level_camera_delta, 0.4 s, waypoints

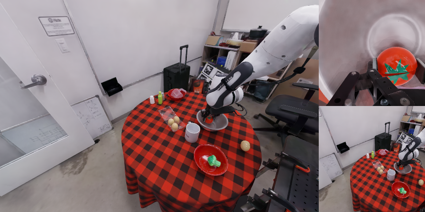R 322 616 587, 0 100 0, -100 0 -7, 58. Camera 642, -3 63 78, 100 5 0

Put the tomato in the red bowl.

R495425484500495500460
